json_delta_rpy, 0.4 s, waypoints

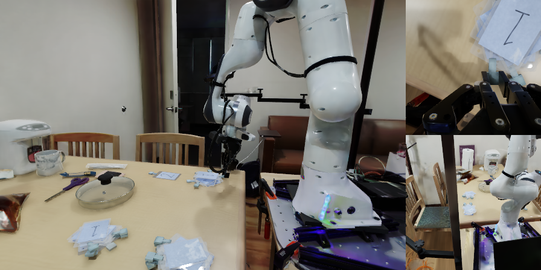R 290 -244 40, 16 12 -98, 42 -91 -4, 20. Camera 257 609 417, 16 -96 -23, -99 -16 1

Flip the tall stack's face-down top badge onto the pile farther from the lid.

{"arm": {"position": {"x": -2.8, "y": -5.9, "z": -2.1}, "rotation": {"roll": -1.1, "pitch": -0.1, "yaw": -0.5}, "grip": 0.01}}
